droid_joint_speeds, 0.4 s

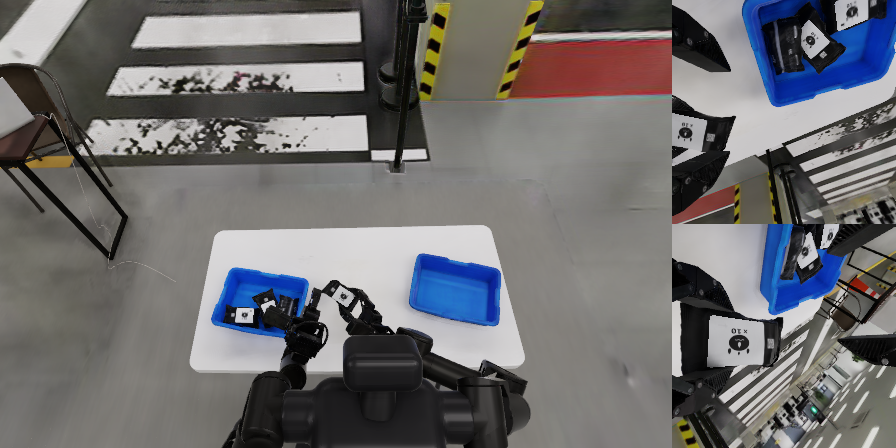R joints -20 -34 63 -118 4 34 -14, 445 59 152, 79 54 -31, 59 -51 62, 64. L joints 17 21 -17 -146 82 -5 73, 396 175 218, 75 1 -67, 62 -39 69, 92. Camera -151 48 1451, 57 3 -82, 2 -100 -3

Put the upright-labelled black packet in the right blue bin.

[0.69, -0.14, -0.78, -0.28, -0.40, 0.15, -0.40, 0.71, -0.07, 0.07, 0.05, 0.04, 0.13, 0.03, 0.07, 0.11]
